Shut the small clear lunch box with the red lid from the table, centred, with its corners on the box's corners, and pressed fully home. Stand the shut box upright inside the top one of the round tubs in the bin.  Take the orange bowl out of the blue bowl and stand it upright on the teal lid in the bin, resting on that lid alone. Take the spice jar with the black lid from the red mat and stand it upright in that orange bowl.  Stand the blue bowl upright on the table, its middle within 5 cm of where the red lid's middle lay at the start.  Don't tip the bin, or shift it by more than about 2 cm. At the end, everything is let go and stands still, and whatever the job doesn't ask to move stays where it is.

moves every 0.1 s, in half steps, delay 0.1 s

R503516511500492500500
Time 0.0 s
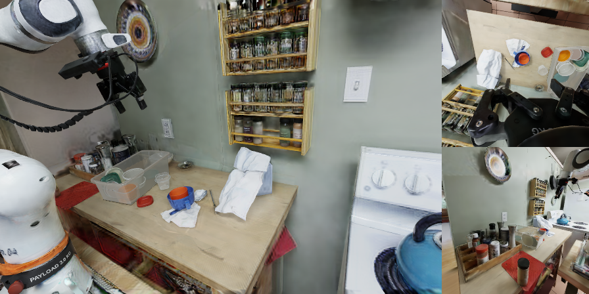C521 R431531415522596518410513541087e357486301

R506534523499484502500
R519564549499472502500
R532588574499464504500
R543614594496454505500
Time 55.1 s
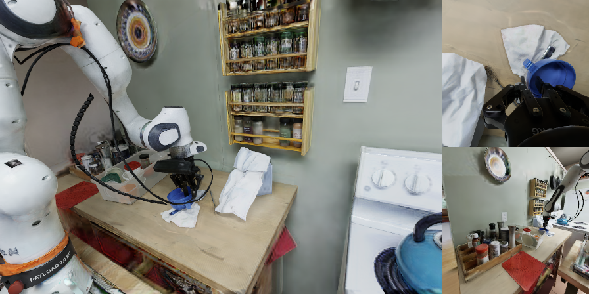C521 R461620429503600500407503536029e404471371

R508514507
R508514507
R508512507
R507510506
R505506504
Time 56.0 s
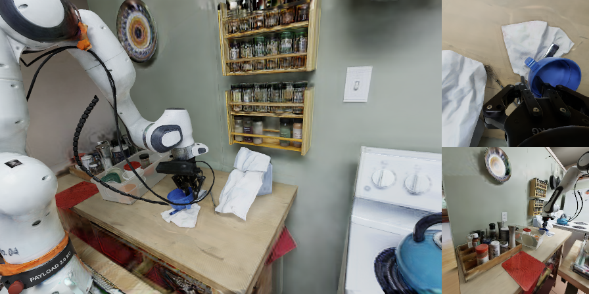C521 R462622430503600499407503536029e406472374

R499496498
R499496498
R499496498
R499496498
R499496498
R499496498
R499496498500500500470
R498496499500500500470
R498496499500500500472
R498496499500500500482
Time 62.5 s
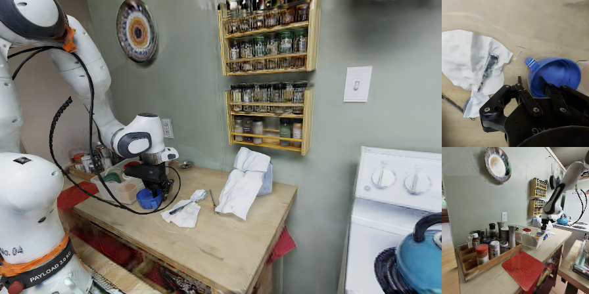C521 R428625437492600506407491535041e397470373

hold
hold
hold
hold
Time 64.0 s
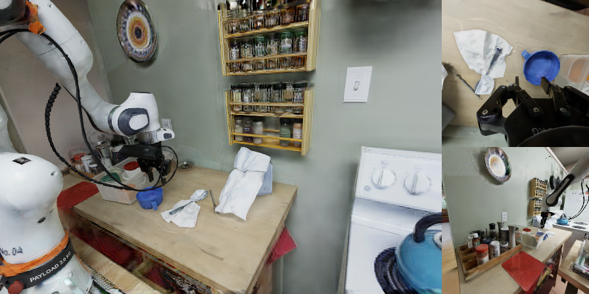C521 R428601440497600504406496533061e390466354

R500432477492506493526
R502464480491506495517
R505484483491506495508
R507492483491504495500
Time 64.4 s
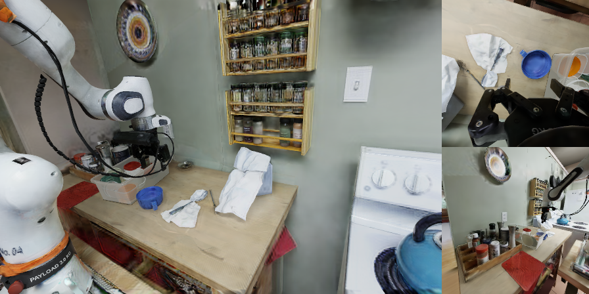C521 R428594439498600504406497534087e386465346

R507492483491504495500
R506492485491504495500
R505492489493504496500
R504492495
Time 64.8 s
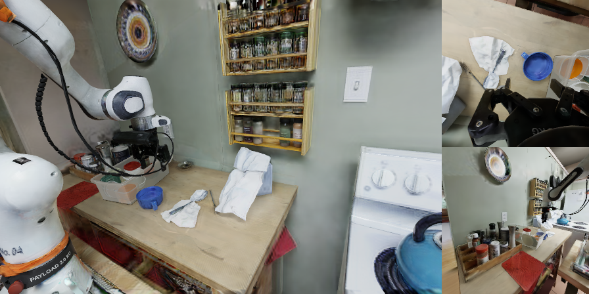C521 R428594437499600501406499534087e386465346

R501492498
R500496500
hold
hold
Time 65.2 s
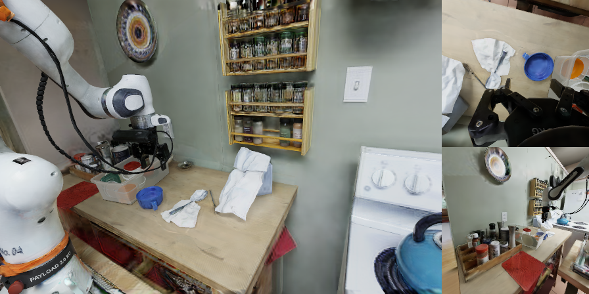C521 R428593437500600500407500535087e386465345

hold
hold
hold
hold
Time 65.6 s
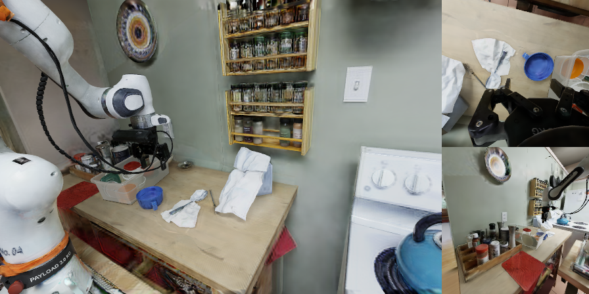C521 R428593437500600500407500535087e386465345

hold
hold
hold
hold
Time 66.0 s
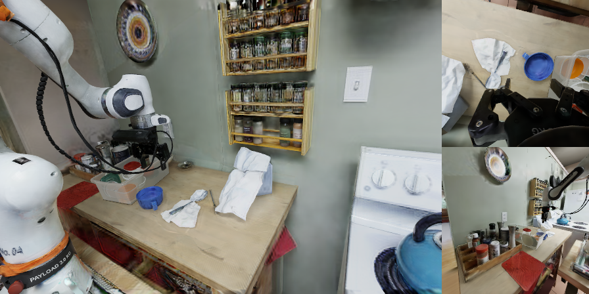C521 R428593437500600500406500535087e386465345

hold
hold
hold
hold
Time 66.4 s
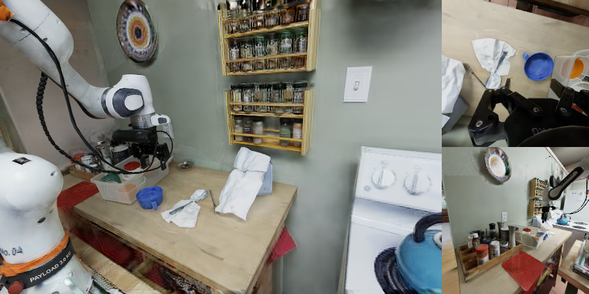C521 R428593437500600500406500535087e386465345

done
